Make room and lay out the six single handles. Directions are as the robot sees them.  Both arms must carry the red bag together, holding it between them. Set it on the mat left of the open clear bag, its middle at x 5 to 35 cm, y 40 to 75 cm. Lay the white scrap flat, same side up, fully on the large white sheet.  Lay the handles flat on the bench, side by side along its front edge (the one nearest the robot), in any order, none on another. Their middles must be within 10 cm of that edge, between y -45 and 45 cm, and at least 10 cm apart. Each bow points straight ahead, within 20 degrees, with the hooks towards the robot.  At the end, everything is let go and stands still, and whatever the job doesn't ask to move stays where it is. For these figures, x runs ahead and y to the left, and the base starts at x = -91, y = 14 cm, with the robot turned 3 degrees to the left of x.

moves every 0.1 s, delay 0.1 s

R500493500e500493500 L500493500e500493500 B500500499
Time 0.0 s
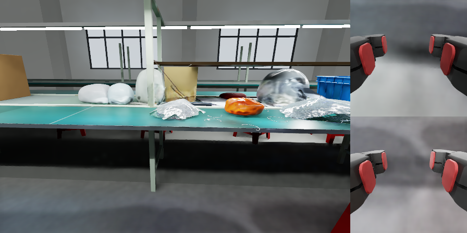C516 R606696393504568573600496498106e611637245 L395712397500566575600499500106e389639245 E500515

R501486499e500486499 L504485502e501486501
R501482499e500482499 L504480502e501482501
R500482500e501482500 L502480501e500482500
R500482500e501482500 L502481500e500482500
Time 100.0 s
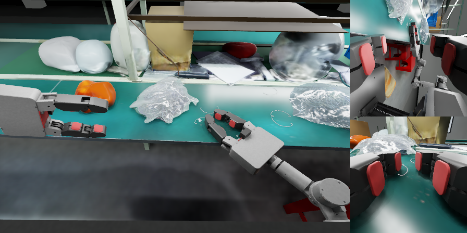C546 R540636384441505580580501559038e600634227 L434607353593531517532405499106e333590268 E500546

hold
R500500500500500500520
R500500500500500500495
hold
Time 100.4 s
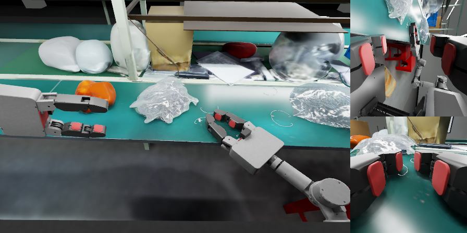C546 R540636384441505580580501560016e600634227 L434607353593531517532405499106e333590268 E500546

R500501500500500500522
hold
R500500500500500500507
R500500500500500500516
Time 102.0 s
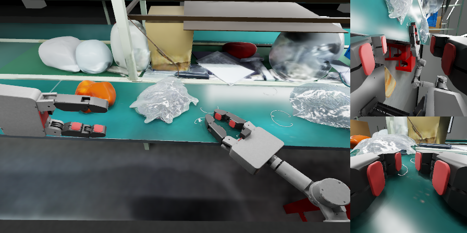C546 R540636384441505580580501559032e600634227 L434607353593531517532405499106e333590268 E500546

R500501500500500500507
R500501500500500500518
R500500500500500500495
R500500500500500500509
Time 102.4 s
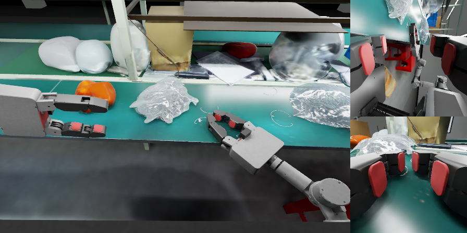C546 R540636384441505580580501559032e600634227 L434607353593531517532405499106e333590268 E500546

R500501500500500500507
hold
R500500500500500500530
R500500500500500500527
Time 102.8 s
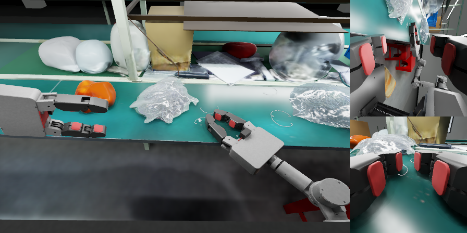C546 R540636384441505580580501559051e600634227 L434607353593531517532405499106e333590268 E500546

hold
hold
hold
R500501500500500500515
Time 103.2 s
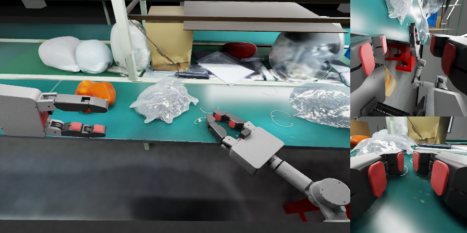C546 R540636384441505580580501559059e600634227 L434607353593531517532405499106e333590268 E500546

hold
R500500500500500500506
R500500500500500500514
hold
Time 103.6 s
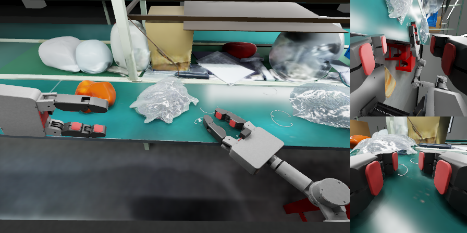C546 R540636384441505580580501559035e600634227 L434607353593531517532405499106e333590268 E500546

R500501500500500500515
hold
hold
R500500500500500500519
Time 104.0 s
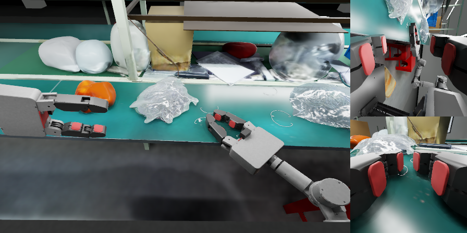C546 R540636384441505580580501559058e600634227 L434607353593531517532405499106e333590268 E500546

hold
R500501500500500500508
R500501500500500500507
hold
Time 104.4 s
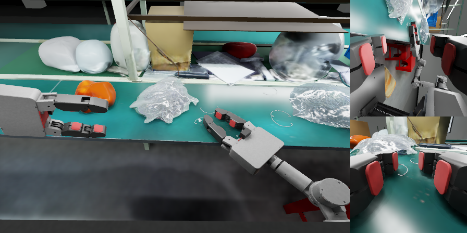C546 R540636384441505580580501559028e600634227 L434607353593531517532405499106e333590268 E500546

R500500500500500500516
R500500500500500500495
R499501500500500500506
R500501500500500500509
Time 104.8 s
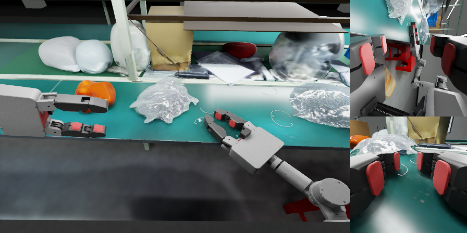C546 R540636384441505580580501559058e600634227 L434607353593531517532405499106e333590268 E500546

hold
R500500500500500500517
hold
R500501500500500500507
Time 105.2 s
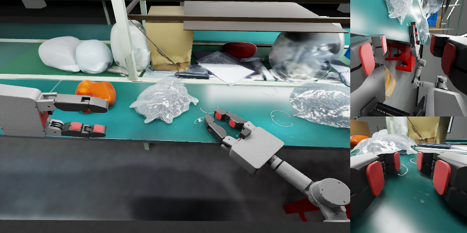C546 R540636385441505580580501559045e600634227 L434607353593531517532405499106e333590268 E500546

R500501500500500500513
hold
R500500500500500500515
hold
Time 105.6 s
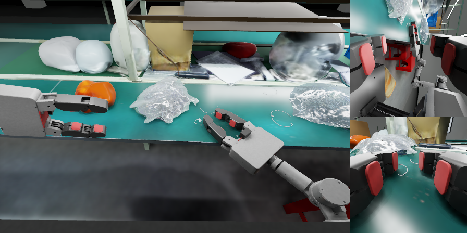C546 R540636385441505580580501559055e600634227 L434607353593531517532405499106e333590268 E500546

hold
R500501500500500500521
hold
R500500500500500500511
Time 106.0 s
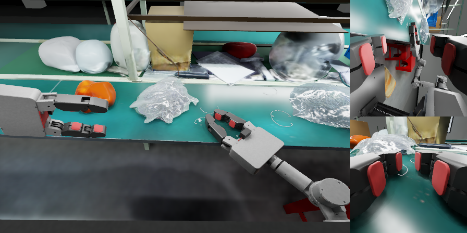C546 R540636384441505580580501559055e600634227 L434607353593531517532405499106e333590268 E500546

hold
hold
R500501499500500500516
hold
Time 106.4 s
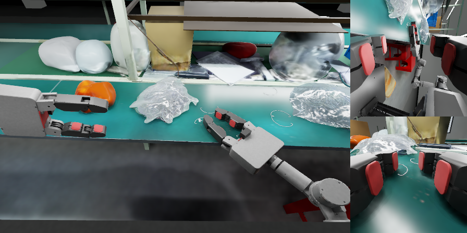C546 R540636385441505580580501559047e600634227 L434607353593531517532405499106e333590268 E500546

R500500500500500500508
R500501500500500500507
hold
R500501500500500500517
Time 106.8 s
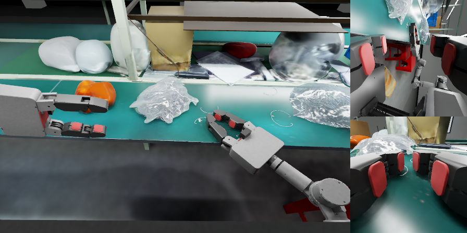C546 R540636385441505580580501559059e600634227 L434607353593531517532405499106e333590268 E500546

hold
R500500500500500500507
R500500500500500500511
hold
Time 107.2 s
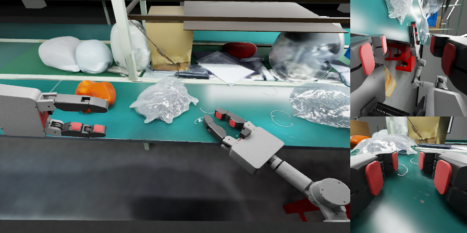C546 R540636385441505580580501559035e600634227 L434607353593531517532405499106e333590268 E500546

R500501500500500500515
hold
hold
R500500500500500500518
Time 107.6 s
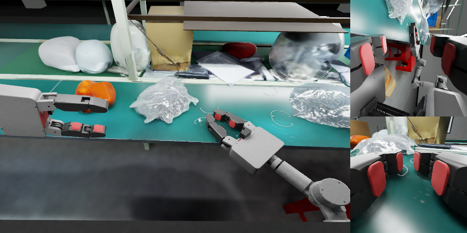C546 R540636385441505580580501559059e600634227 L434607353593531517532405499106e333590268 E500546

hold
R500501500500500500515
hold
hold
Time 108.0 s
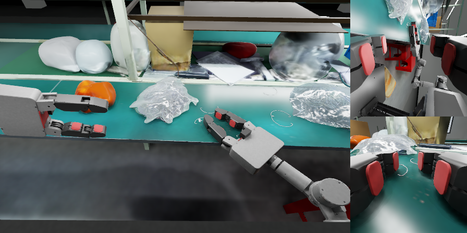C546 R540636385441505580580501559035e600634227 L434607353593531517532405499106e333590268 E500546

R500500500500500500519
hold
R500500500500500500515
hold
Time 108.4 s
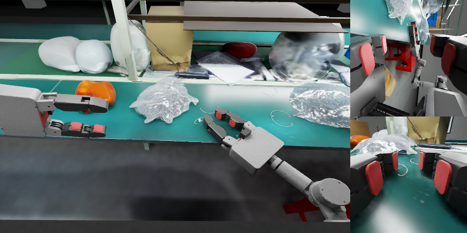C546 R540636385441505580580501559055e600634227 L434607353593531517532405499106e333590268 E500546

hold
R500501500500500500519
hold
R500500500500500500512
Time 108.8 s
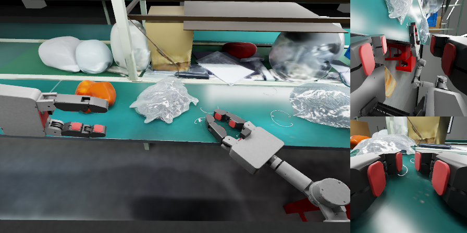C546 R540636385441505580580501559056e600634227 L434607353593531517532405499106e333590268 E500546

hold
hold
R500501500500500500517
hold
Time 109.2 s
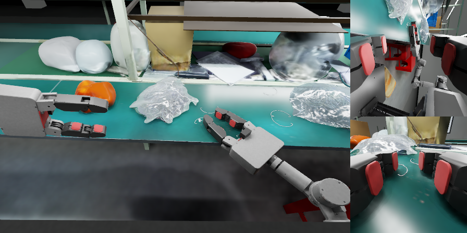C546 R540636385441505580580501559042e600634227 L434607353593531517532405499106e333590268 E500546

R500500500500500500510
R500501500500500500505
hold
R500500500500500500518
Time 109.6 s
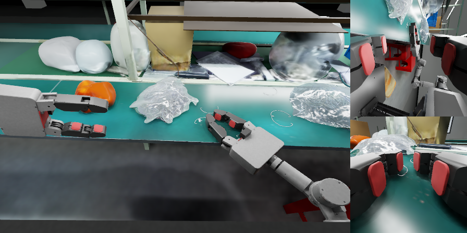C546 R540636385441505580580501559059e600634227 L434607353593531517532405499106e333590268 E500546

R500500500500500500495
R500501500500500500508
R500501500500500500507
hold
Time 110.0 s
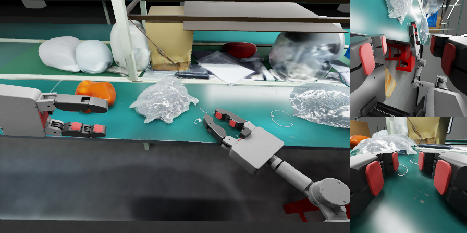C546 R540636385441505580580501559034e600634227 L434607353593531517532405499106e333590268 E500546

R500500500500500500519
R500501500500500500495
R500503500500500500507
R500503500500500500509
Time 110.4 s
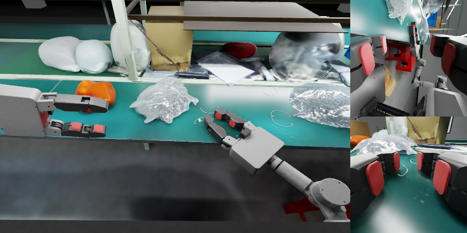C546 R540636384441505580580501560058e600634227 L434607353593531517532405499106e333590268 E500546

R500503500
R500503500500500500515e508500500
R500503500e509500500
R500503500500500500507
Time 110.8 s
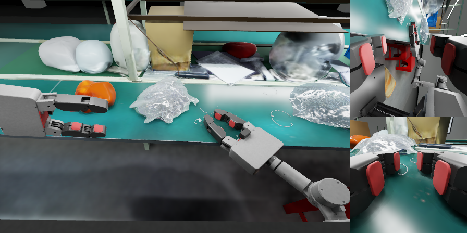C546 R540637385441504580580501559048e601634227 L434607353593531517532405499106e333590268 E500546

R500503500500500500510
R500503500
R501502500500500500513
R501503500
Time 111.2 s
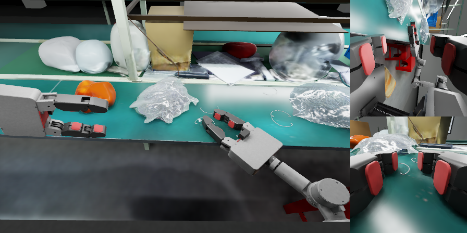C546 R540637385441504580580501559043e602634227 L434607353593531517532405499106e333590268 E500546

R500504500500500500508
R500504500
R500504500
R500500500500500500500
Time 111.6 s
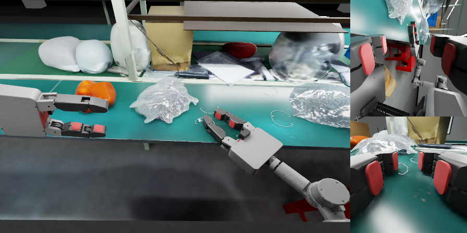C546 R540637385441503580580501559046e602634227 L434607353593531517532405499106e333590268 E500546

R500500500500500500506
R500506499
R499503499500500500510
hold
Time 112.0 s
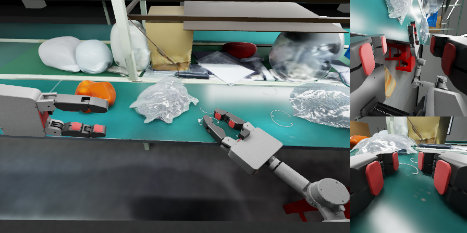C546 R540637385441503580580501559050e602634227 L434607353593531517532405499106e333590268 E500546

hold
hold
R501502500499500500460
R500502500500500500460
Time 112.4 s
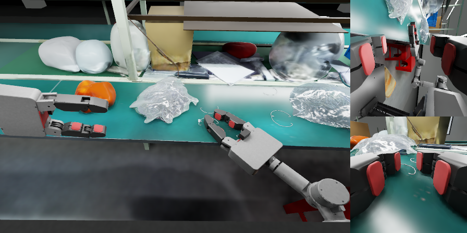C546 R540637385441503580580502559011e602634227 L434607353593531517532405499106e333590268 E500546

hold
hold
hold
hold
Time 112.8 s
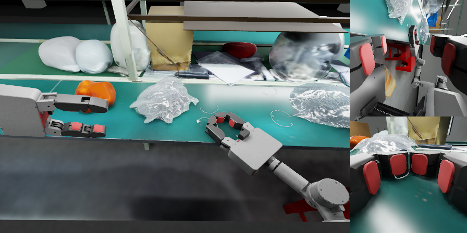C546 R539637385441503580580501559001e602634227 L434607353593531517532405499106e333590268 E500546

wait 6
R501500500
R500498500
R500497500
R500496500
R500499500
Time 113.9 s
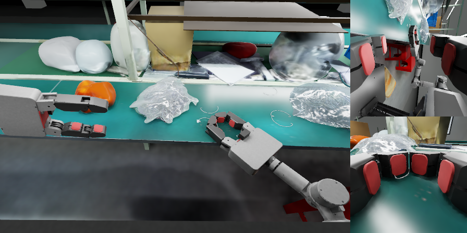C546 R540637385441504580581501559001e602634227 L434607353593531517532405499106e333590268 E500546

R501502500
R501503500
R500503500
Re506500500
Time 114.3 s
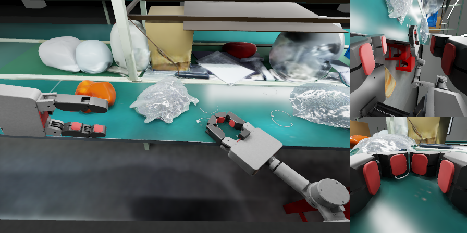C546 R540637385441503580580501559001e602634227 L434607353593531517532405499106e333590268 E500546

Re506500500
R500497500
R500493500
R500490497
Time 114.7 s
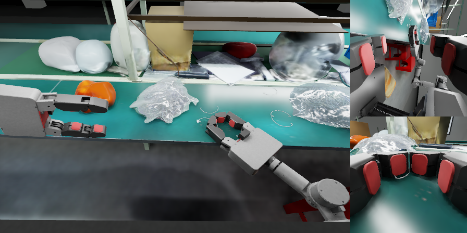C546 R540637385441504580580501559001e603634227 L434607353593531517532405499106e333590268 E500546

R500487495
R500487492
R500489490
R500494493
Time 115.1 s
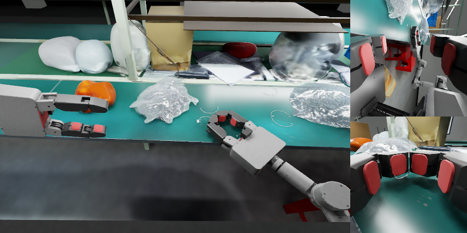C546 R540632382441504580581501559001e604633225 L434607353593531517532405499106e333590268 E500546

R500499498
hold
hold
R491495498499498500500
R483491496499496499500
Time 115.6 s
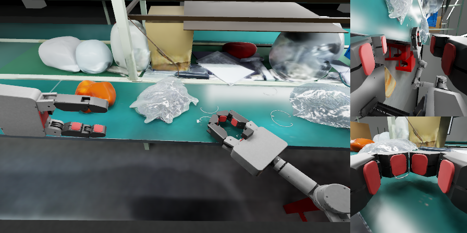C546 R539632381440505580580502560001e603633225 L434607353593531517532405499106e333590268 E500546

R465492494498493498500
R450494492497491498500
R444495490497489498500
R445495491498489498500
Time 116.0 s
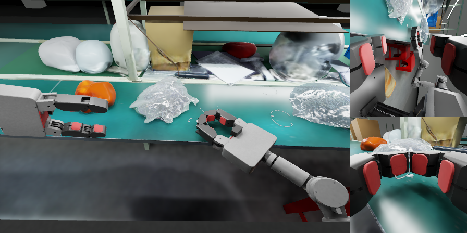C546 R520628377430509571571502570001e601634232 L434607353593531517532405499106e333590268 E500546

R445497491499489499500
R444500491500489500500
R444501491500489500500
R444501490500489500500
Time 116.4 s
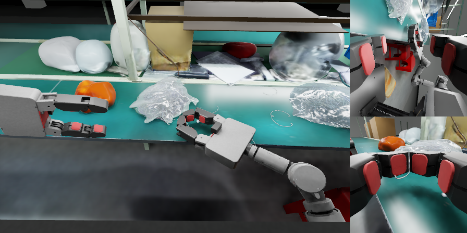C546 R497627374420510559560501580001e597634242 L434607353593531517532405499106e333590268 E500546

R455510492500491501500
R466518494500493501500
R483517497500497501500e508499509
R495512499e512500504
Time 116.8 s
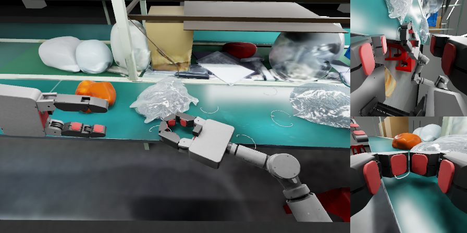C546 R482634371414510551551502586001e595633249 L434607353593531517532405499106e333590268 E500546

R501508501
R500504501
hold
hold
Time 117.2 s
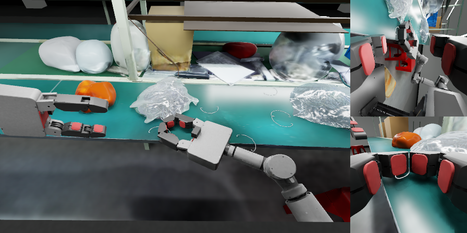C546 R482635372415509551552502586001e597633250 L434607353593531517532405499106e333590268 E500546

hold
hold
R500501499500500500540
R500500500500500500540
R500500500500500500540
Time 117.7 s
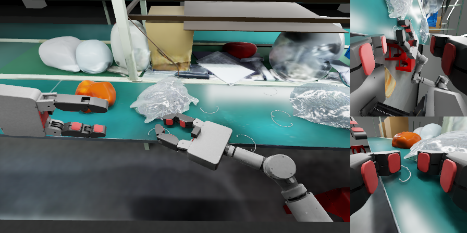C546 R482635372415509551552502586049e597633250 L434607353593531517532405499106e333590268 E500546

R500500500500500500540
R500501500500500500540
R500501500500500500531
R501501500500500500521
